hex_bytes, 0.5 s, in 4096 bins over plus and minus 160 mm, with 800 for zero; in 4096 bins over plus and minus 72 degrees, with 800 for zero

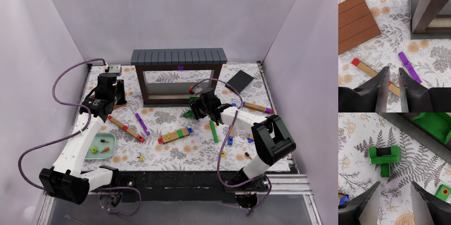R 123 878 532, -40 70 59, 82 -1 57, 39. L -228 690 509, 1 58 81, 100 -1 -1, 14. Camera 949, -2 86 51, 100 2 0

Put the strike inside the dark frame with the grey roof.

7FE7F68157FE8027FC925800800800800800800D8D
